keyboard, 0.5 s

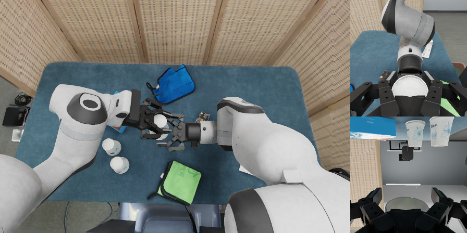R -49 700 206, -100 0 0, 0 1 -100, 85. L -14 605 209, 86 52 -2, -1 -2 -100, 46. Camera 873, 2 93 36, 100 -2 0

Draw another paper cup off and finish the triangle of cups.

R> x1
